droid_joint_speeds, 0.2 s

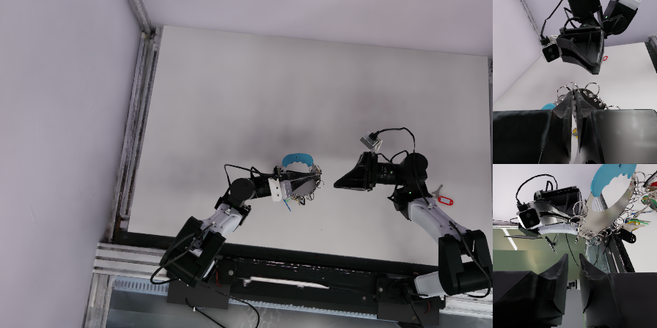R joints 17 96 42 48 -72 79, 267 -49 203, 0 100 -3, 9 -3 -100, 10. L joints -27 87 24 76 47 5, 272 34 208, 26 -95 17, -92 -29 -25, 2. Camera 11 173 1369, 23 3 -97, 11 -99 0

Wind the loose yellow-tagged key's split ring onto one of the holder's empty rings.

[0.00, -0.05, -0.05, -0.12, 0.00, -0.85, 0.89, 0.14, 0.15, -0.01, 0.13, 0.20, 0.02, 1.00]
